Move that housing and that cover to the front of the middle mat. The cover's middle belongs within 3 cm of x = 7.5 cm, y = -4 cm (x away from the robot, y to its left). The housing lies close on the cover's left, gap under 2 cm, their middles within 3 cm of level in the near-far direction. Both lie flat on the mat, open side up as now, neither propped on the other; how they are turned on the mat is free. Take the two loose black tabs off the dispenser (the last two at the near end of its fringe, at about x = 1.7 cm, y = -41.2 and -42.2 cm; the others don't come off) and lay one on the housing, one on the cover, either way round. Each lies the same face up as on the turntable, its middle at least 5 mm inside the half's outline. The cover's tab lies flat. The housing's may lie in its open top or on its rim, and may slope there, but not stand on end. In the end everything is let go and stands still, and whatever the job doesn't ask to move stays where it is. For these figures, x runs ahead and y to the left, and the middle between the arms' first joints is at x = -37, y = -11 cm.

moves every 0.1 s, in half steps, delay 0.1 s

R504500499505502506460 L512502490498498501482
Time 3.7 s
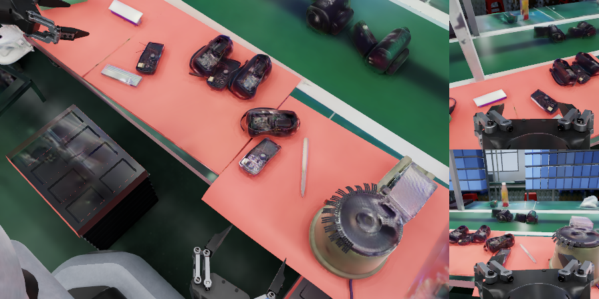C563 R514642286552528581584501446090e431587155 L430641394567560545555501417090e309593306

R510502497507506512460 L525506483497498505482
R522504492517512525460e528502490 L560508456494496508487e517508561
R530504489525518537461e534504488 L583512443492494512500e521482620
R532508489527518540472 L603514421489498514500
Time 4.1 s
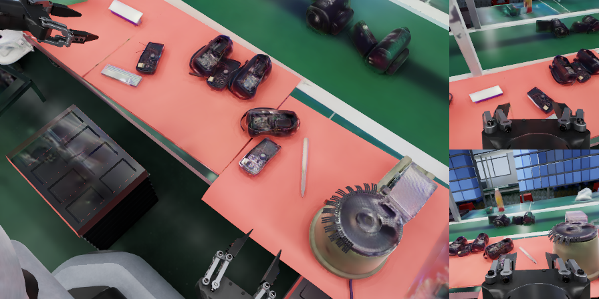C563 R517642285553527580579519442044e432588154 L436643390561565546560501420072e312595314

R537504488530520543484 L605516420487496516500
R538506487531520542500 L610514420486496514500e618538644
R538504487531520542500e519512498 L610512423489498514500e643558618
R540506486531520542500e525510495 L610514426489496514500
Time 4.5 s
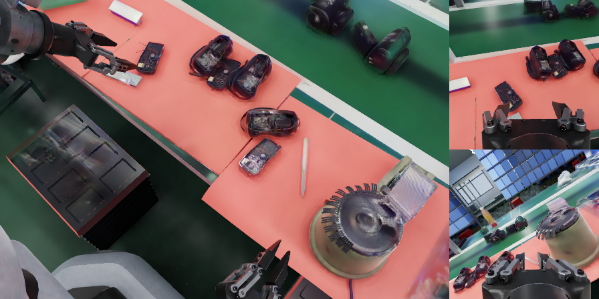C563 R525643283556526578554560441022e434591155 L457648374548577542565501424072e333601343

R538504487530518540500 L614516422487496513500
R537506488533518540500 L613514426487494513500e682496602
R538504487534520542500 L607516428486492514500
R538506487534520542500e514514501 L601514443491494518500e703334654
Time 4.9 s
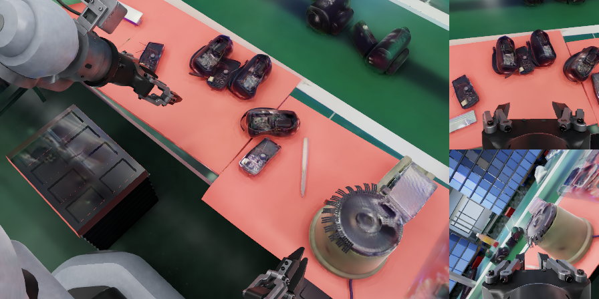C563 R532644281559525577524585454022e436594156 L478652357539586534570497428072e369604359

R540504488533520540500e522512498 L603518442492494519500e712356595
R535506489532516539500 L603516446494492518500
R534504488532516536500 L602516445491492515500
R528504490523514525500 L595518446489490514500e641464473
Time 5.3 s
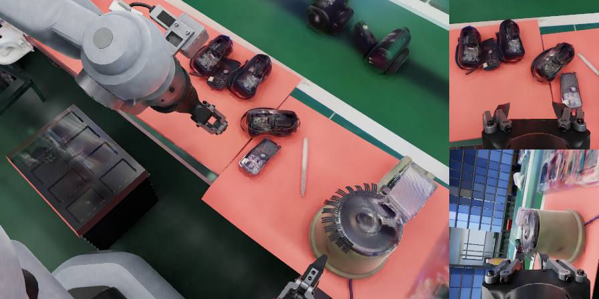C563 R539644278562524575492597476022e437596157 L499656342526593527573499432072e404584372

R518504493513508515500e522500492 L592518448487490513500e625472463
R507502496506504508500e532490482 L569510467494492508500
L543508480497494505500
R496506501 L518504493e526478494
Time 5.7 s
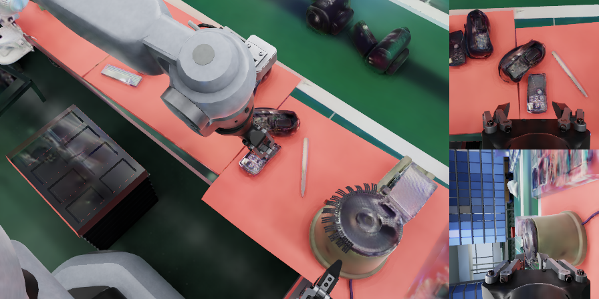C563 R541644278563524574485597482022e439597157 L512659334518596522577500436072e423580367

L509500498e513478503
L502498506
hold
hold
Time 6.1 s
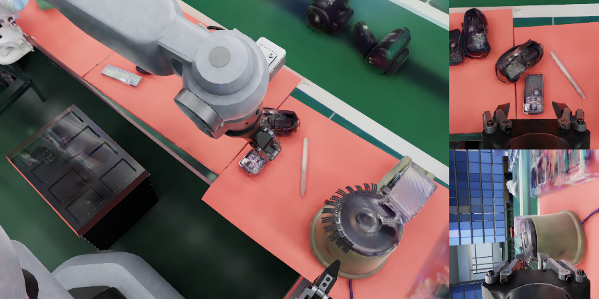C563 R541645278563524574484597482022e440598157 L513659334518596522577500437072e426578366

hold
R504504502508500494494 L506512501
R508508506514500489494 L511524504500502500500
R514520511522500482500 L515550509500504500500e513490497
R520522518528500477500e531558532 L517570512e516492492
R521526519517500486500e539546522 L511566520
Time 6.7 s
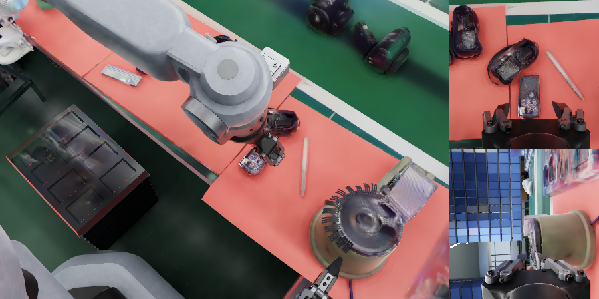C563 R544645280565503576497600499016e441603161 L516667334519596521576499435072e428579365

R518518522503500495500 L508556516
R515500519 L504538507500502503491
R510500515 L501524504498502501491
R506500508500500500483e519502498 L501510504500500500460e507486502
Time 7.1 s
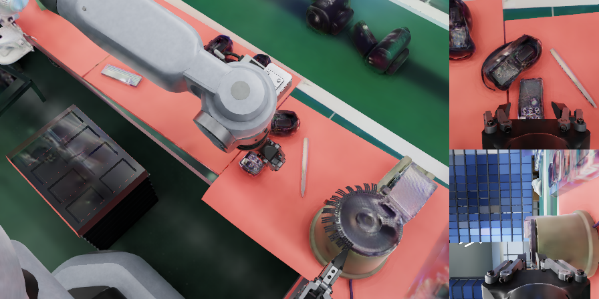C563 R547648283565500576500600500016e446609163 L518675336519596521575499434065e429579364

R504500505500500500483e519498492 L497506503500500500460e507482502
R501498504500498500491 L500500503503500500460
L500500500500500500460
R497496500 L499488498500500500460
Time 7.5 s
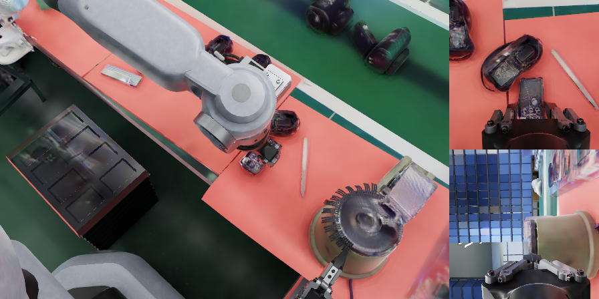C563 R547648283565500576500600500000e448608162 L518676336519596521575500434045e430577364

R495494497 L498476501500500500460
R488488489 L501454502
R480486482 L501438502
R482490481 L504430502
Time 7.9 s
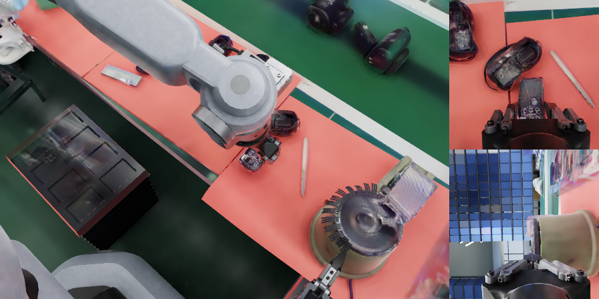C563 R545646282564501577499600500000e447606161 L517668336518596521576500434045e430574365

R486486486 L504432502
R494492492 L503448500
R499494498 L503462500
R502494499 L500480500
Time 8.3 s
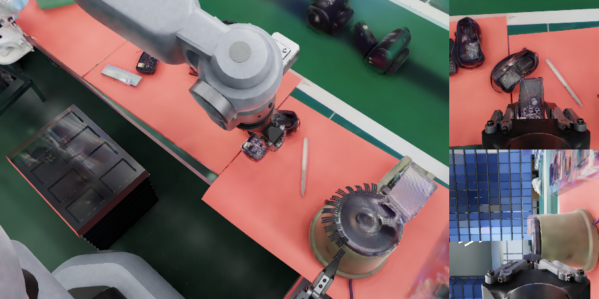C563 R543645280564501577499600500000e446604159 L518658336519596521575500434045e430569367

R502496499 L500492503e501486502
Le501490502
hold
hold
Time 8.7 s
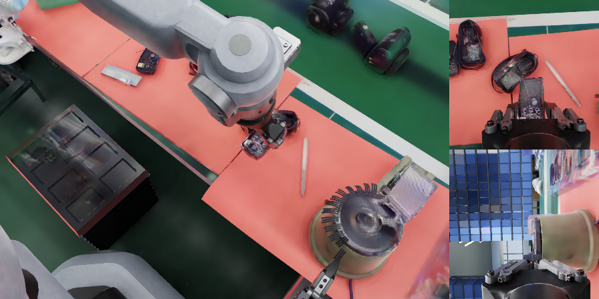C563 R543645280564500576499600500000e445604159 L518657336519596521575500434045e429568368

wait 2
R488498510498496501500 L495500504500506500490
R474496522497494503500 L489502506500514500490
R444498546492482506500 L477502513500534500490
R419500566488472510500 L468504518500548500490
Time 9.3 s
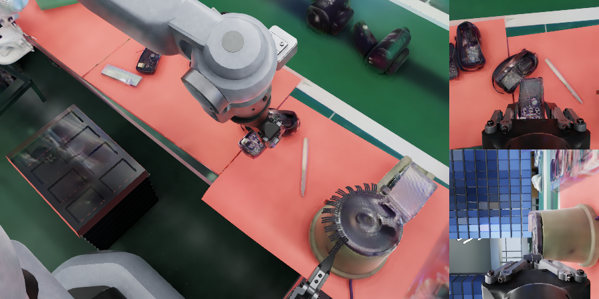C563 R538645284560504580497600497000e447602158 L516657337522596518566499425045e425566370

R411504581480464511500 L461506524501554502490
R407508586477458513500 L458506521501556502490
R410508589473452512500 L456506523500556500490
R413506592474450509500 L456506523500556500490
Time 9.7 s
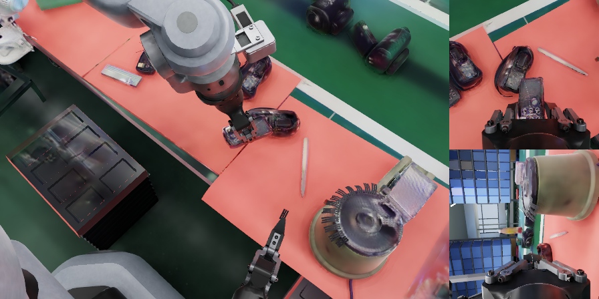C563 R520648300533524591491597477000e459602156 L508659342527596508530499405045e414559376

R415506592474450506500e601538529 L456506523500556500490e464404516
R414508591473452504500e602552549 L458506521500556500490e491358505
R419506587474454500500 L452502539507558502490
R422504584475454497500 L448508537505558503490
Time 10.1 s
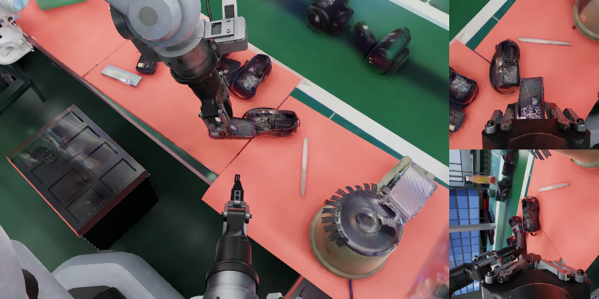C563 R502652318500544590499590456000e478609163 L501659345529596496488499401045e406545379

R445504563482468497500 L447522530501556502490e485450497
R467500542490480498500 L450534533501554502490e498454494
R483506517494490499500 L448550537503552503490
R495502507 L453562534503548503490
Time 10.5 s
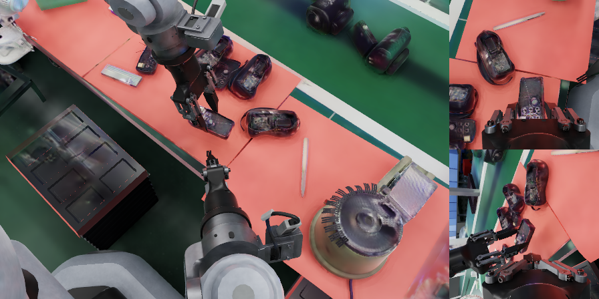C563 R494652327486553584509585448000e490616174 L491665350525595484448499414045e405536378

R497504500 L465558526503530503490
L479548515501514502490
L493530504500506500490e519504495
L496520501e519500495
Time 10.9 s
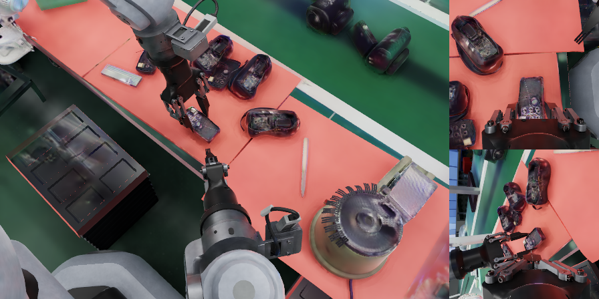C563 R494652327486553584509585448000e491616174 L486675353522596481436499423045e407537378

L501508502501502502525
L503502503500500500525
L500500500500500500523
L500502500500500500507
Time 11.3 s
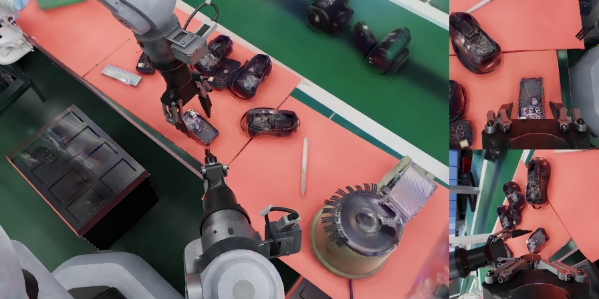C563 R494652327486553584509585448000e491616175 L486675353522596481436500423068e409537377

hold
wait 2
L497488503
L494474505
L493446511500496500500
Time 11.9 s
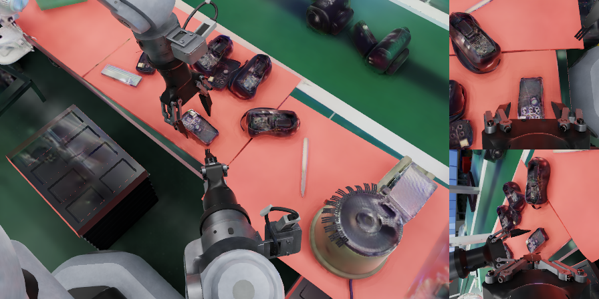C563 R494652327486553584509585448000e491616175 L486673353522596481436500423069e407535377

L496428514500492500500
L533434506500476497519
L568448498499462496519
R500506510 L594464488498452494513
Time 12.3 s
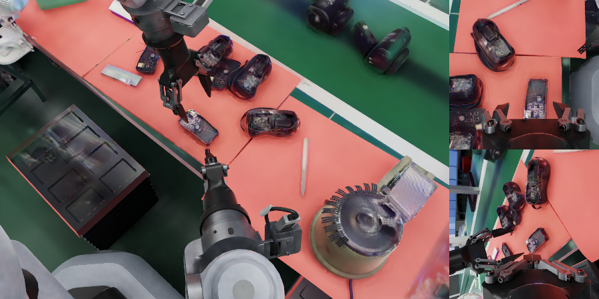C563 R494652327486553584509585448000e491617176 L491662356525596485451500413085e406531377

R500512518 L609474488498444494500e555514489
R494526541 L610478483498444494500e570512481
R490538557 L608478490501446494500
R486546568 L576486492499462496500
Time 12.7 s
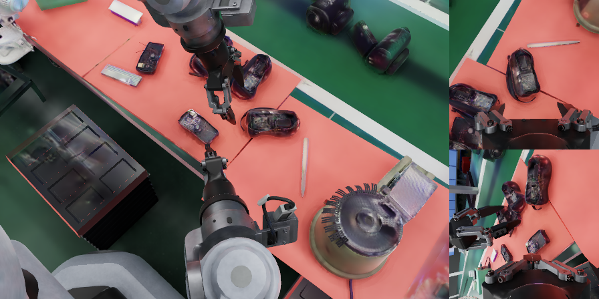C563 R493657334486553584509585448000e490622182 L512657354532595497491500400088e415533374

R487550570 L552490491499476496500
R490546560 L524494498500488497500e534474478
R494542549 L511498494e529464479
R495536532 L499498506
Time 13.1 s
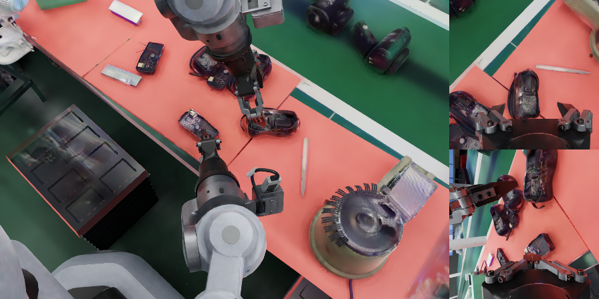C563 R491666347486553584509585448000e489629193 L519656353535594500501499400088e421533372

R495530522
R497520513
R499512508 Le513480487
R498506504501500502514 Le516476485
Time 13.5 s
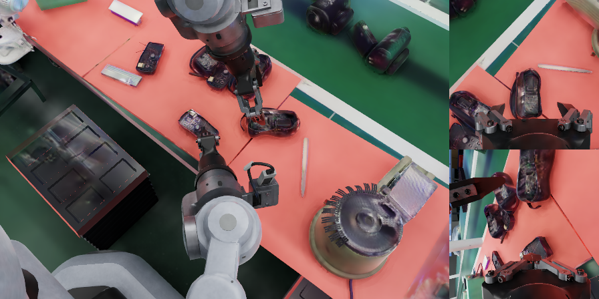C563 R490671350486553584509585448000e488631197 L518656353535594500502499400088e422531371

R497502503501500502508 L499498506
R499496496500500500506
R501492492
R506474472
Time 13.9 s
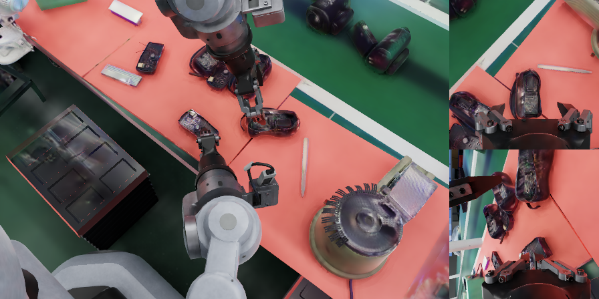C563 R490670349486553584509585448008e488630195 L518656353534594500501500400088e424528369

R513460456
R532450432506512501514 Le511486488
R547448415510522500514e462456402 Le511486488
R560460399511532501511e441446390
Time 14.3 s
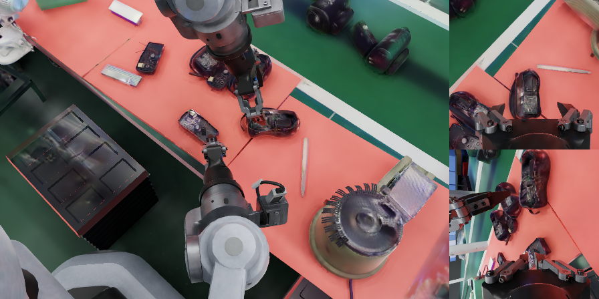C563 R495663339491551585506586449015e487625186 L518656353534594500501500400088e424527369

R571464398514538501500
R576474394513540500500
R578474393513540497500
R576472394512540496500
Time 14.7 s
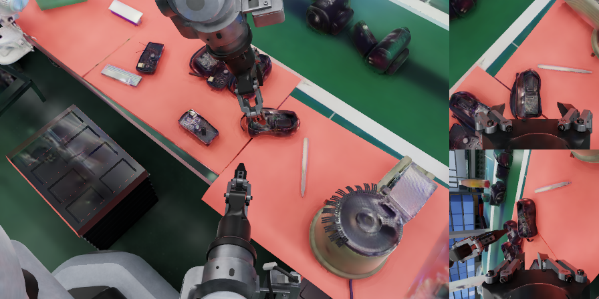C563 R512655316518541590492591460022e472612165 L518656353534594500501500400088e425527368

R576474394512540496500
R576472394513540494500
R578474393512540496500e403456479
R576474397511540494500e407466491
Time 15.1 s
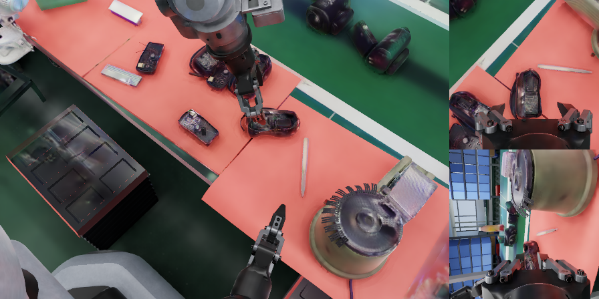C563 R528650295544531584485595472022e456601156 L518656353534594500501500400088e425527368

R574474401512538493500
R551482427508528494500
R534492449503518497500
R515494477502508499500
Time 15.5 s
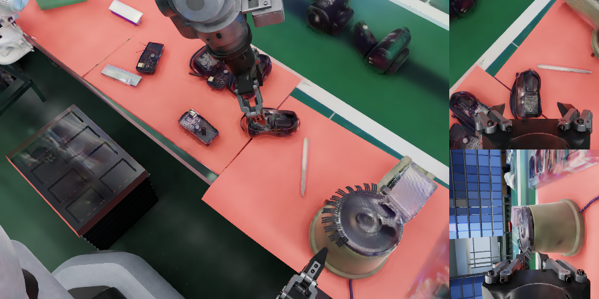C563 R539646281562524575484597482022e444597156 L518656353534594500501500400088e425527368

R508496491
R503498497
R502498499
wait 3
R504500502508500494494 L506512501
R506504508515500487494 L511524501
